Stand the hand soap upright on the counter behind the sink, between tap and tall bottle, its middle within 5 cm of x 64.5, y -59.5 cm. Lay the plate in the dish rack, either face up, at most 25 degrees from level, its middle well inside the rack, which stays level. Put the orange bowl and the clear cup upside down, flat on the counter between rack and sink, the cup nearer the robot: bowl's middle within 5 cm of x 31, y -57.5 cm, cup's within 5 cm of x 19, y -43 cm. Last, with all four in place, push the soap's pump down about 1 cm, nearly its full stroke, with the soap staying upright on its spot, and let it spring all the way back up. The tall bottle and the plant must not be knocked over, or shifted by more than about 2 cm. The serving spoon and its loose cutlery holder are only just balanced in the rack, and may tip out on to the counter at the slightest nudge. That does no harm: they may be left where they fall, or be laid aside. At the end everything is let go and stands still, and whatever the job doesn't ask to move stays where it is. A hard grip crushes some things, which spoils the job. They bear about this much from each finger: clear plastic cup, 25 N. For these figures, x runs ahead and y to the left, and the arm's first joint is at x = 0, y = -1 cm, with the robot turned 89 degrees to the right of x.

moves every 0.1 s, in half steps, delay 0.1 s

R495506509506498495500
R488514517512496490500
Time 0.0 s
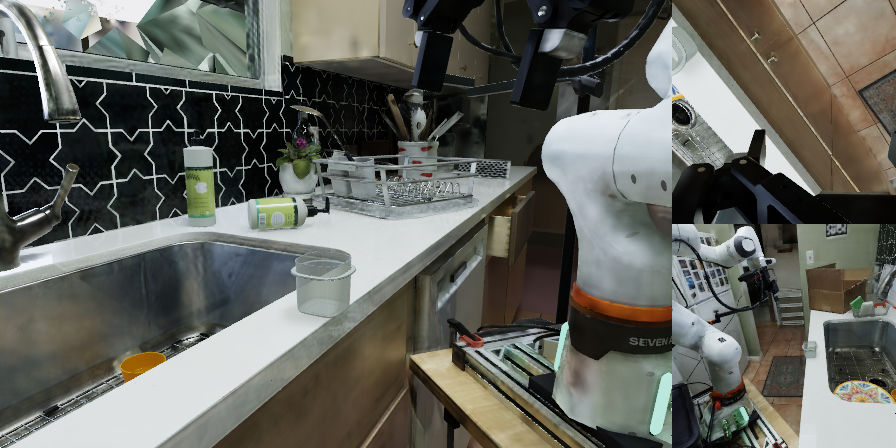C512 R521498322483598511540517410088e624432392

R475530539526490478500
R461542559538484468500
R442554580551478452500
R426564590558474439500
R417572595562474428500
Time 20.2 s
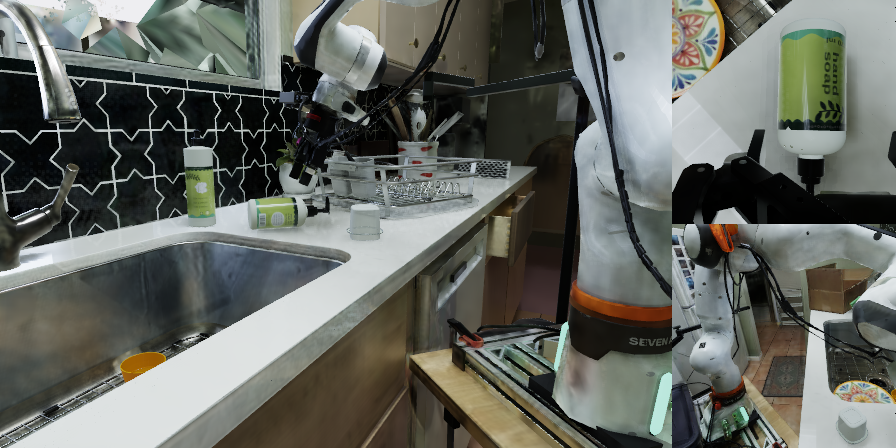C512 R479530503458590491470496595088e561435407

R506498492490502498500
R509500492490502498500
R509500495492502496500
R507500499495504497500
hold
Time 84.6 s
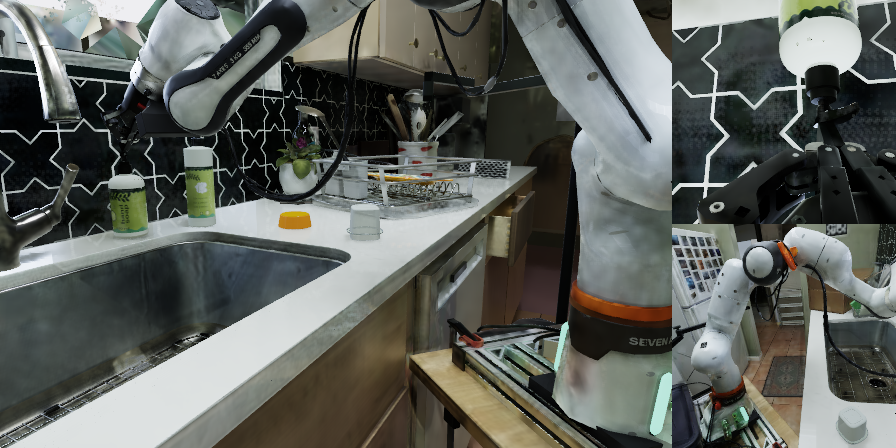C512 R396507480440563549435498424000e537449402

R498466504498504494500
R503460500498502494500
R519440489499502496540
R538424476500502497540
R575420456500502497540
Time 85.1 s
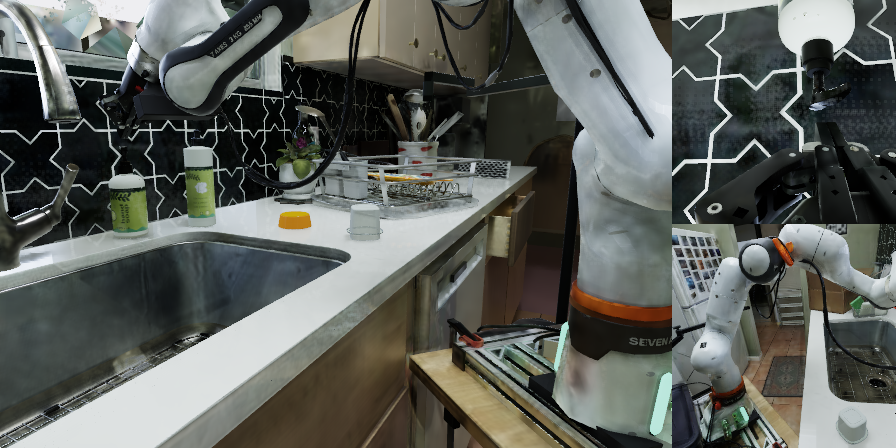C512 R396500479441564550435499424008e540446402

R611424436500502497540
R649440423499502496540
R677456415499504496540
R679472418496506495540
R673480424495506497537
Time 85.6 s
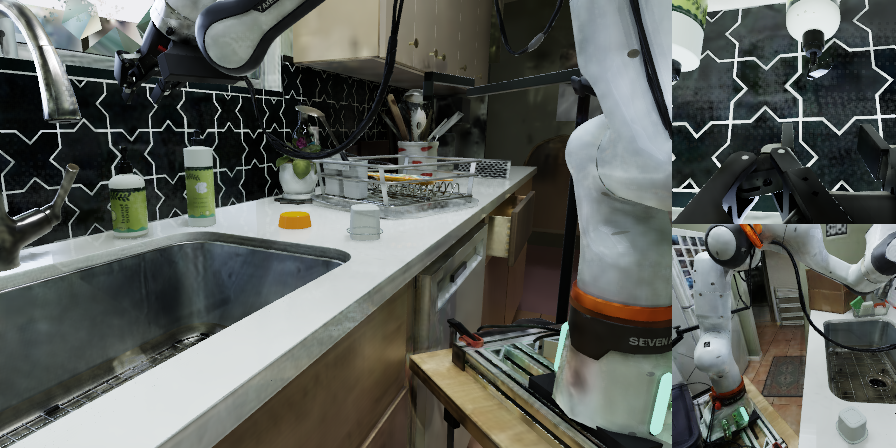C512 R413485468441563550436501423056e558434396

R638490440493504498527
R608492457496504498518
R567498478497506500508
R536502493500506500500
R515502503500506500500
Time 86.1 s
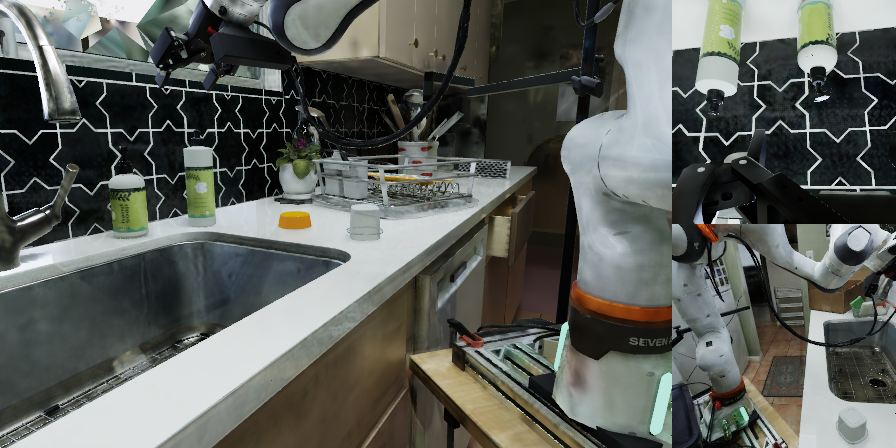C512 R434483458441565548436499423088e581427394

R504502507500506500500
R501498510501506502500
R499496511501506502500
R499496511503506500500
R498494510
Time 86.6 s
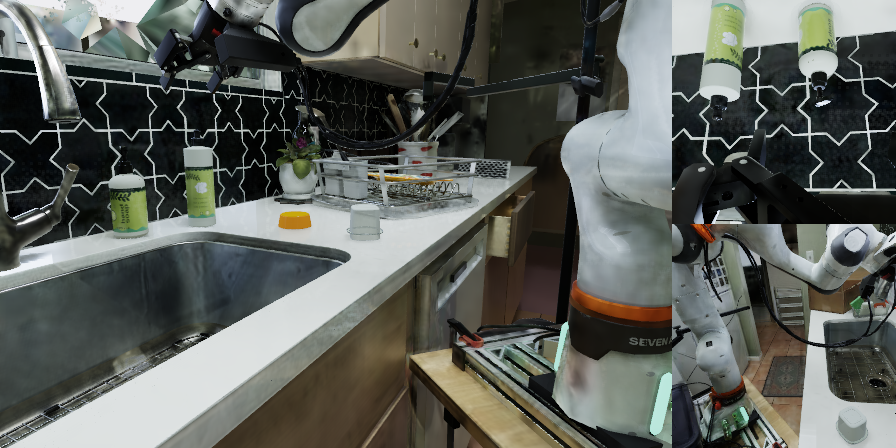C512 R435484457442565549435499424088e583426394

R496494508
R495492507
R495496504
R495498504
R496502501
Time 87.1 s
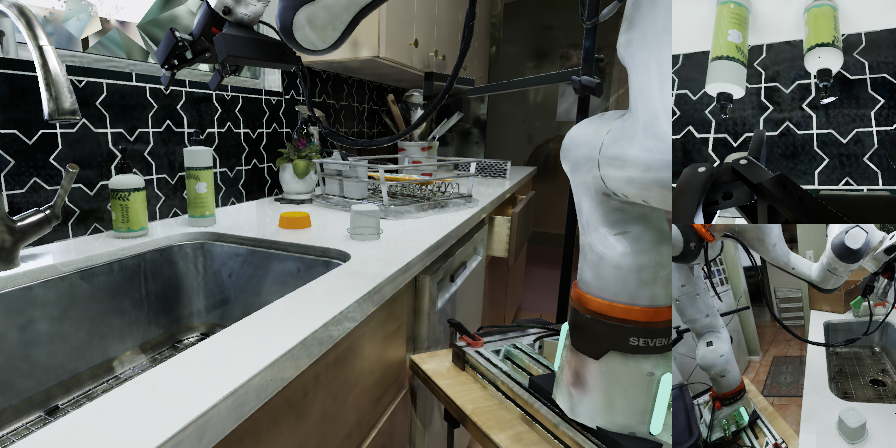C512 R436483458443565550434500425088e583426394

R496502501
R496504501
R496502501
hold
hold
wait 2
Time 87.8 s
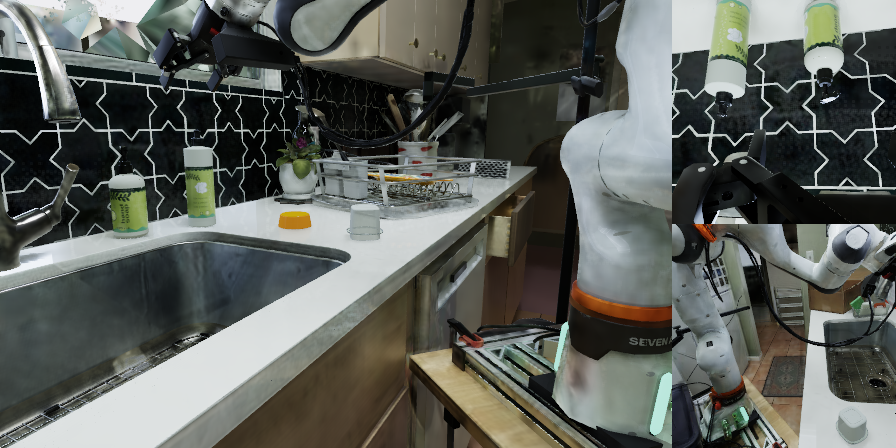C512 R435483459443564551434500425088e582427394

hold
hold
hold
hold
hold
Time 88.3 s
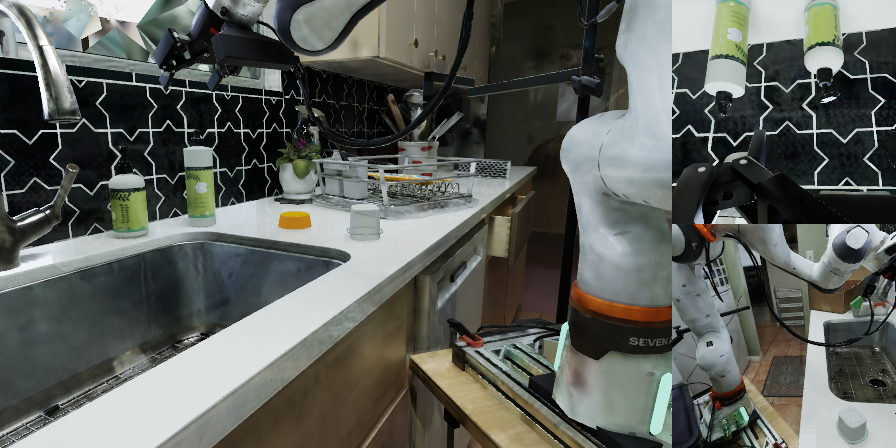C512 R435483459443564551434500425088e582427394

hold
hold
hold
hold
hold
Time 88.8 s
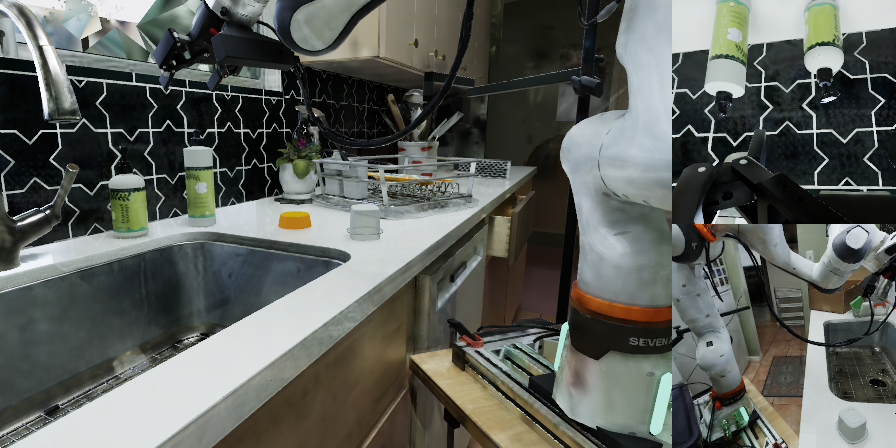C512 R435483459443564551434500425088e582427394

done
